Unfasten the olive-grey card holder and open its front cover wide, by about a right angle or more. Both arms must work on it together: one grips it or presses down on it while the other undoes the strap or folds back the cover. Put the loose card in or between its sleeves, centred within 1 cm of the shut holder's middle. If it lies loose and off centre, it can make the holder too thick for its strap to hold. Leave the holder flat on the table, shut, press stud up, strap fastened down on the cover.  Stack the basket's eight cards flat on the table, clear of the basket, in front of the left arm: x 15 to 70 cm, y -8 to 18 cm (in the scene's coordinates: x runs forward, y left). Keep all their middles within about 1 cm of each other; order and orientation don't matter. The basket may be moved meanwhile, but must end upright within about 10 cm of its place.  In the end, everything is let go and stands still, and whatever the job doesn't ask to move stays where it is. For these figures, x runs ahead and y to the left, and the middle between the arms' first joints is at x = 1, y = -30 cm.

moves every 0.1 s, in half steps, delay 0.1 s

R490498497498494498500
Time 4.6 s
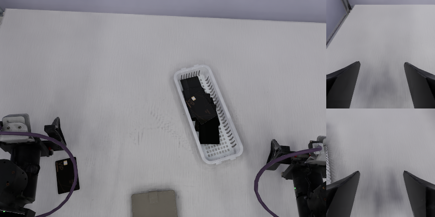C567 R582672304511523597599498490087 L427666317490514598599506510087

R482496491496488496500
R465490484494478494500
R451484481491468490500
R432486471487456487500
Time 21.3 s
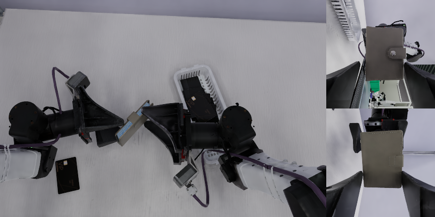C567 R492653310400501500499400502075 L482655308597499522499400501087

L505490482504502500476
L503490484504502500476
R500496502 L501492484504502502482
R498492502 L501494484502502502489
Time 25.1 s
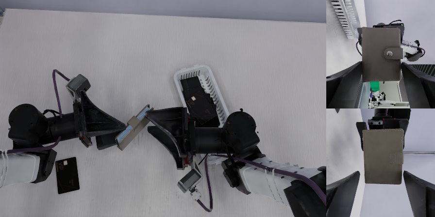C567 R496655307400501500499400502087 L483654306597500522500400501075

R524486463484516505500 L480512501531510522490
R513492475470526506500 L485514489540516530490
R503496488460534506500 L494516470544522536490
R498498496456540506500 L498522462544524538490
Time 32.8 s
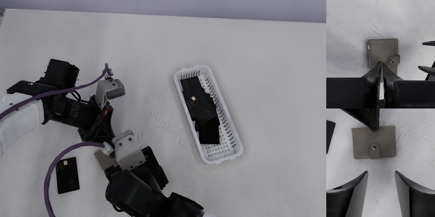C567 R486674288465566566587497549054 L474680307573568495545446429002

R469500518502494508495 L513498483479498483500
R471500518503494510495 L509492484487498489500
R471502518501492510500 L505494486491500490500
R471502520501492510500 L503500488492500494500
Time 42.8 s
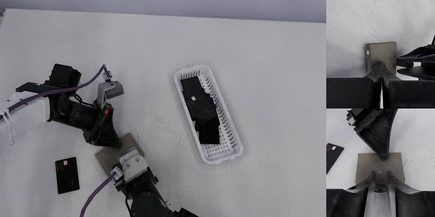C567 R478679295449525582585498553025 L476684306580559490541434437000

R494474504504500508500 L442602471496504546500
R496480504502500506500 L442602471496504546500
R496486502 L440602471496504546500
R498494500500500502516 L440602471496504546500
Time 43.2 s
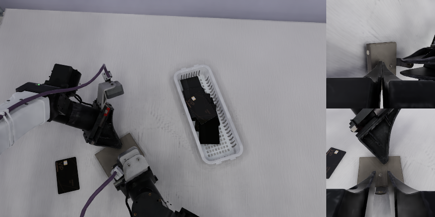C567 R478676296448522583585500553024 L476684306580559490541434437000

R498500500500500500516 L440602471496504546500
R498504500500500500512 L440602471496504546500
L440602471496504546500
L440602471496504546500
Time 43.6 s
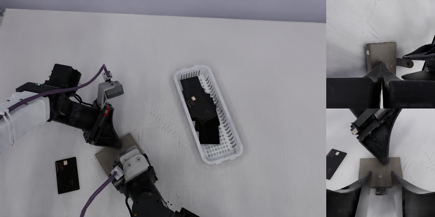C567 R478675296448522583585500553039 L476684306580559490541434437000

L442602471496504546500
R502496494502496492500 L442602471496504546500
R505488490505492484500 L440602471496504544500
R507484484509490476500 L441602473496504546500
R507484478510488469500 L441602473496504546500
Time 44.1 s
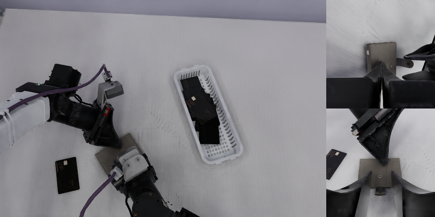C567 R478674296448521583584497554039 L476684306580559490541434437000

R505498476512484459500 L442602471496506546500
R507514478513482449500 L442602471496504546500
R509524482515480441500 L442602471494504546500
R507522482517478439500 L440602471496504546500
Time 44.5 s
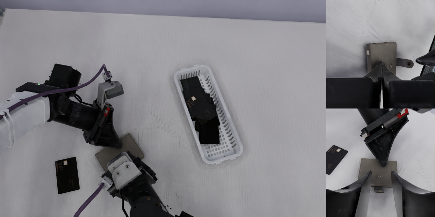C567 R478671294446523581579482558039 L476684306580559490541434437000

R499516482519476441500 L440602471496504546500
R493510484519474443500 L440602471496504546500
R489506487519474445500 L440602471496504546500
R489504487521474445500 L440602471496504546500
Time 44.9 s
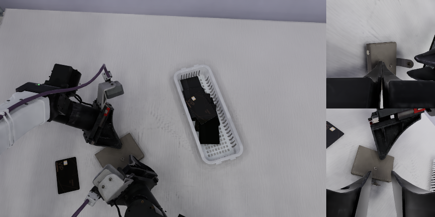C567 R479673292446530579566457562039 L476684306580559490541434437000

R489506485521474445500 L442602471496504546500
R489508483519474443500 L442602471496504546500
R489508487519474443500 L442602471496504546500
R491508488519476443500 L441602473496504546500
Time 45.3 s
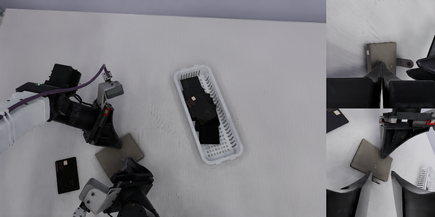C567 R478674290445535576546437562039 L476684306580559490541434437000

R493512488521476443500 L441602473496504546500
R495516486521478441500 L440602471496504546500
R497518488521478441500 L440602471496504546500
R499522490521478439500 L440602471496504546500
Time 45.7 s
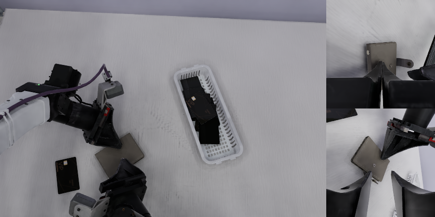C567 R477673288445540574523422558039 L476684306580559490541434437000

R501526490519480439500 L440602471496504546500
R501532490519480437500 L442602471496504546500
R501534490519480437500 L442602471496504546500
R502536492521480435500 L440602471496504546500
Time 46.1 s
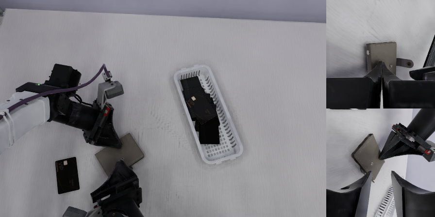C567 R476673287448544573498414550039 L476684306580559490541434437000

R504544496513486449500 L440602471496504546500
R502550498508492464500 L440602471496504546500
R500556502503496478500 L442602471496504546500
R498558504501498484500 L440602471496504546500
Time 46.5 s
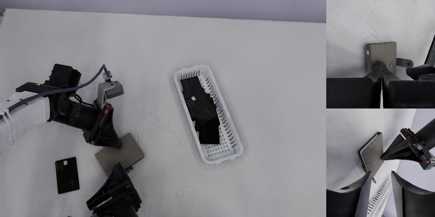C567 R476677287452548573478413543039 L476684306580559490541434437000

R494552508499498490500 L440602471496504546500
R491542511 L440602471496504546500
R491532513 L442602471496504546500
R489522511 L442602471496504546500
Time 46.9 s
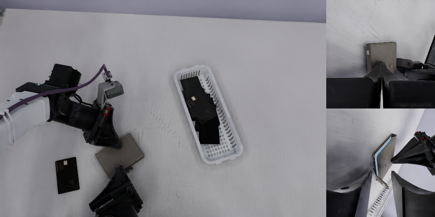C567 R476684287454551573472414543039 L476684306580559490541434437000

R489516513 L440602471496504546500
R489514515 L441602473496504546500
R489516517 L441602473496504544500
R489516519 L442602471496504546500
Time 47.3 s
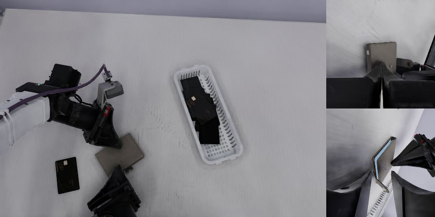C567 R474684287453550573473413542039 L476684306580559490541434437000

R491518518 L442602471496504546500
R491520518 L442602471496506546500
R493520514 L440602471496504546500
R495520510 L440602471496504546500
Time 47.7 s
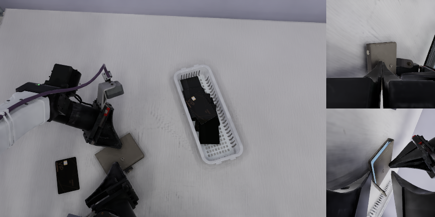C567 R473684289454549574473413541039 L476684306580559490541434437000

R496520508496498496500 L440602471496504546500
R498520506496498496500 L442602471496504546500
R498520506496498496500 L440602471496504546500
R498520506 L442602471496504546500
R498520506 L440602471496504546500
R500518506 L440602471496504546500
R500514508 L440602471496504546500
R498508508496496498500 L442602471496504546500
R498504508496494498500 L442602471496506546500
R498498508498492498500 L440602471496504546500
R499496510496494498500 L440602471496504546500
R497494512496494500500 L440602471496504546500
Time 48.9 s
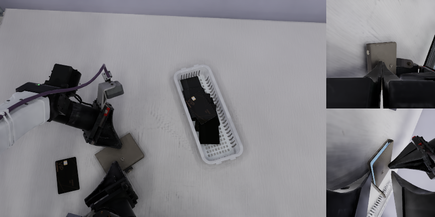C567 R473684289454549574472413541039 L476684306580559490541434437000

R497492514496494500500 L440602471496504546500
R495490514496496502500 L440602471496504546500
R495488516496496502500 L449578477498504540500
R495486518 L455552482498504536500
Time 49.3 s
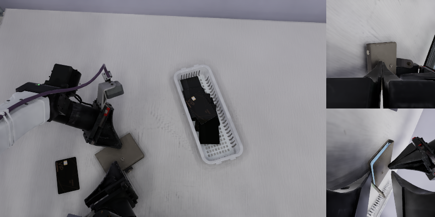C567 R473684289454550573471413541039 L476684306580559490541434437000

R493484518 L463528486500504532500
R493482520496498504500 L470504492501504528500
R495482520 L474484497503504522500
R497484514 L478464503505502516500
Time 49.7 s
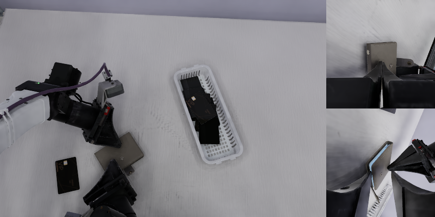C567 R472683291452551571470414541040 L476683307578561490543435437000

R499484512 L455460514509506522514
R498484508 L435456523511508527510
R498486504 L421458530514510531508
R498488504 L407470527512510537509
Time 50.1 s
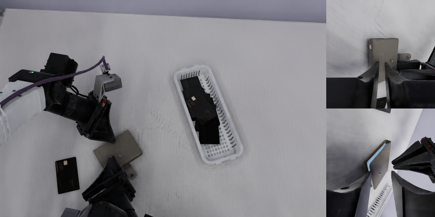C567 R471682292452550572472414542040 L471679311573568492548442434011

R498488506 L405482517506512540509
R498486508 L402490511502514542508
R498488508 L399494513500514542511
R498488508 L396496511500514542511
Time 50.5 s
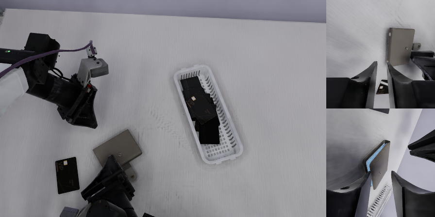C567 R471682293452550572472414542040 L459675319561579497554456428021

R498488506 L396492511500512542508
R498490506 L397490513500514542511
R498490506 L397488515502514542510
R498490506 L399488515500514542507
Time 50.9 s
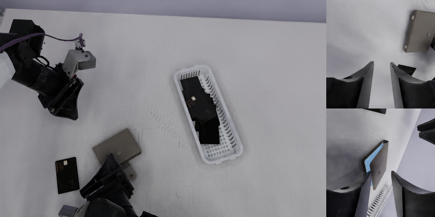C567 R470681294451550572472413542040 L446673325547588500558469424036

R496490508 L424494500498510532500
R496490508 L451496487493508522500
R497490510 L473500477491508515500
R497490510 L485498479493506510500
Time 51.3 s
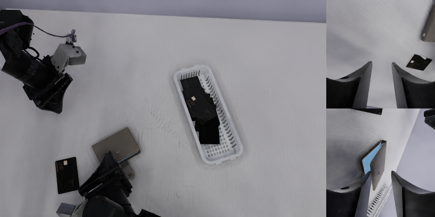C567 R469679295451550572473413541040 L436673329536593501559478422039

R497492510 L487498483492506508500
R497492510 L489498485494504506500
R497488512 L491496486494504506500
R495486514 L495498490
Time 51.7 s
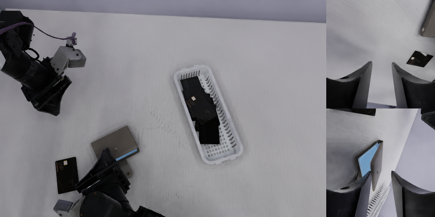C567 R468677296451549572473413541040 L435673327533594499558478421039

R491480520 L498498494
R489476523
R485476527498498494500
R485478529496498494500
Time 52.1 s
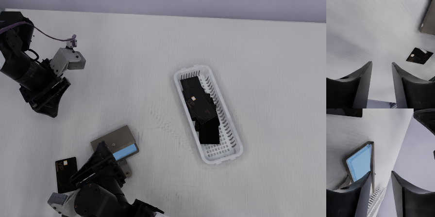C567 R466673300451548572474412541040 L434672326531595497558478421039

R482484533496498492500
R480490535493498490500
R476502539493498490500
R474508541493498490500
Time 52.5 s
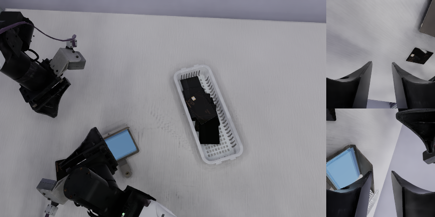C567 R462666306451547573476412540040 L434672326531595497558478421039

R476518541493496490500
R478524537493496490500
R483526529493496490500
R489524517493498490500
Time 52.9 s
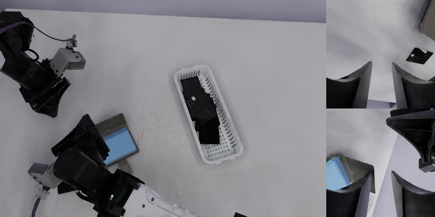C567 R457665314451547573475412540040 L434672326531595497558478421039

R493524510493498490500
R493522510496498492500
R493522512496498494500
R495524512496498494500
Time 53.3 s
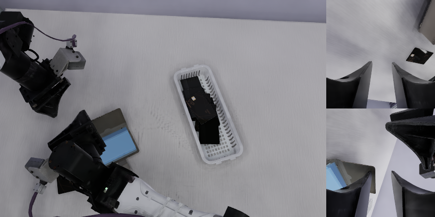C567 R454666316451548573474412540040 L434672326531595497558478421039

R497524512496498494500
R495520512496498494500
R493518512496498494500
R496518508496498494500
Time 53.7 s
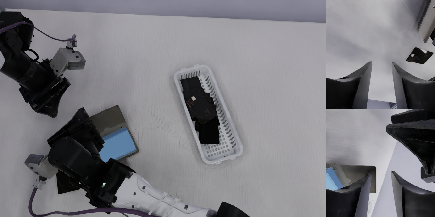C567 R453668319451548573473412540040 L434672326531595497558478421039

R500516502496498494500
R504516498496498494500
R504516498496498494500
R504516498496500494500
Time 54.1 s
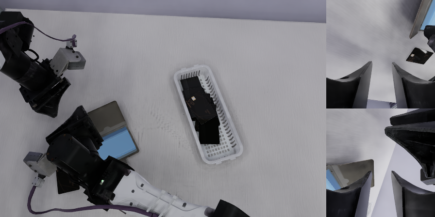C567 R453668320451548573473412540040 L434672326531595497558478421039

R504516498496500494500
R504514498
R502510498
R502504500
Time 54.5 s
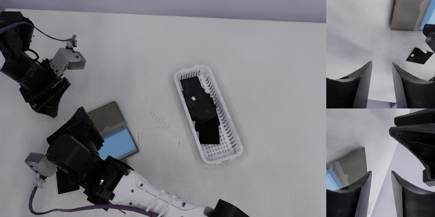C567 R453670319452550572471414541040 L434672326531595497558478421039

hold
hold
hold
R508496494496504500500 L486498501503492512505
R517496487494508498500 L470496502505484524505
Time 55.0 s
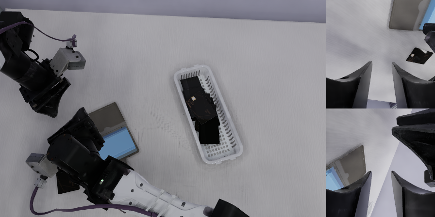C567 R453670319453551572470414542040 L434672326531595497558478421040

R525496479490510497500 L460494496508476536508
R529490474490514497500 L452490495510472544505
R532484470490516497500 L461480484512466541507
R538474470490518497500 L473470481514460537500
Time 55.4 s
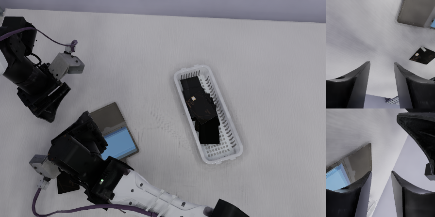C567 R456674318456557570468418547040 L430676324520598497566485427048

R543470448492516498494 L488472469513456527505
R550468427492512500494 L500476462511452519500
R546468421494510500500 L504480466511458513500
R550478417494506500494 L508482466511458509500
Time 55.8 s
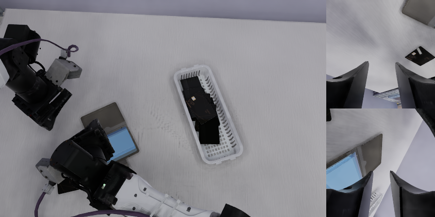C567 R462675312462563568468422554034 L429675318509600500579493439053

R554488421496506500494 L512484463512458507500
R562498425496508498495 L514484461510460507500
R571490438500508502500 L516484461510458507506
R574482452504506508500 L518484465510458507506
